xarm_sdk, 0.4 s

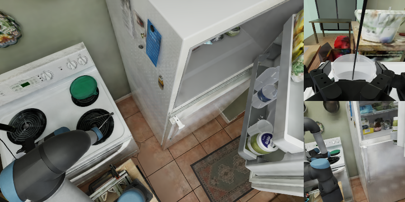R -268 579 130, -91 33 -26, 34 94 0, 85. Camera 152 13 1058, 30 28 -91, 67 -74 0
arm.set_servo_cartesian([-268.5, 578.7, 130.2, 179.0, -75.0, 161.1])
arm.set_gripper_position(846)

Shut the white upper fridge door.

arm.set_servo_cartesian([-205.7, 555.8, 147.8, 201.5, -72.6, 135.9])
arm.set_gripper_position(850)
